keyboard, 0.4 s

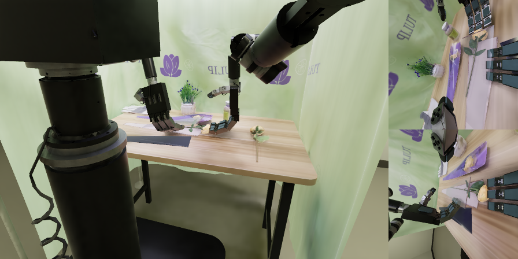R 78 282 987, -95 10 31, 9 -83 55, 114, tips -112 -42 144, -160 -171 130, -135 -194 128, -109 -213 122. L -152 307 995, 28 27 92, 74 55 -39, 114, tips -111 41 144, -159 172 130, -134 194 129, -109 215 122. Camera 408, 0 38 92, 100 0 0

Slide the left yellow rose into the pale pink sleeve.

R> a4 w3 q4 x1
